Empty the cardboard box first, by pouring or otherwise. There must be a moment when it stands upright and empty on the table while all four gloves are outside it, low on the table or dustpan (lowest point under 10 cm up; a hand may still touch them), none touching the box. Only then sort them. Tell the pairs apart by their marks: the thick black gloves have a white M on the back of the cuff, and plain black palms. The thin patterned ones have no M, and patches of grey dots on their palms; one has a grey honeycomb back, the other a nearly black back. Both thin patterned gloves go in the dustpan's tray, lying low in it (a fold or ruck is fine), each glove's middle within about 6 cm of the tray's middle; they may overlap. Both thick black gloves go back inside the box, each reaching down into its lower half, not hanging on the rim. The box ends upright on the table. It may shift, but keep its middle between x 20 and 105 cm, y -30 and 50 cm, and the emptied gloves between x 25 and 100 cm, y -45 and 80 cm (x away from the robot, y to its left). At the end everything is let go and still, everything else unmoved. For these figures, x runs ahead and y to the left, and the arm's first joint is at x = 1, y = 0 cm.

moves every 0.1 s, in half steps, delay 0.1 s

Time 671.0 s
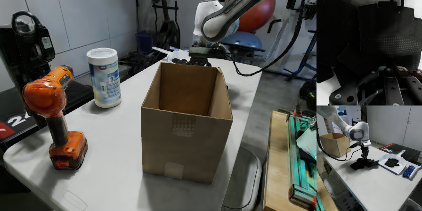C534 R553602466500600501400500510002e629474400

R498484499
R499452496
R500420494
R500386485494498498490
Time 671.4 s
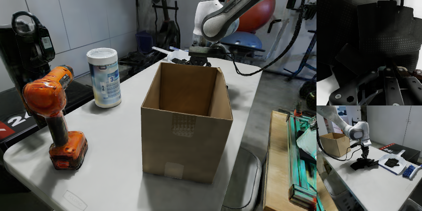C534 R552600466499600502400499510002e631473399

R502360482
R499342477
R500336473
R502356475
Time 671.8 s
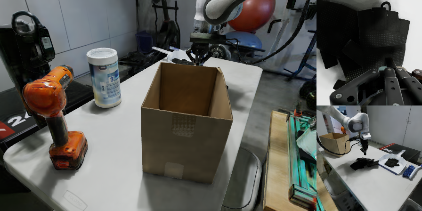C534 R551582464498600500400499509000e637470395

R505380478
R507422485
R507454492502504494500
R508474496502504494500
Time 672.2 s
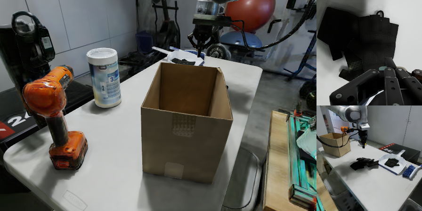C534 R550569461498600500400498507000e642467392

R507482498500504494500
R507482498499504496500
R506482500499504496500
R504482501
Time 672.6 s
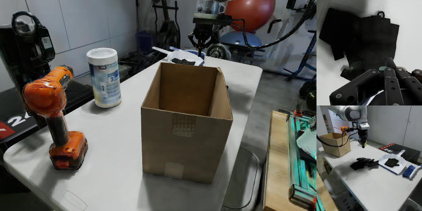C534 R551569461499600499400499508000e642467391

R502484501
R502490501
R501496498
hold
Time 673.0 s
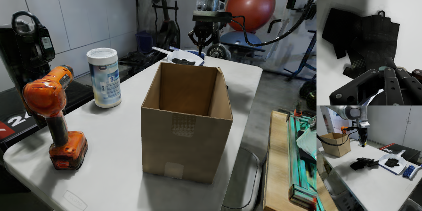C534 R551566461500600500400500509000e642467391

hold
hold
R501518503501500496540
R500534506501500492540
R496564511499500485538
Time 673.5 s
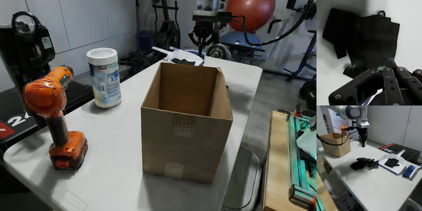C534 R551567461501600500400501509013e641468392

R493590517498500480529
R488608524497498476519
R482616530497498476509
R480616531497498476500
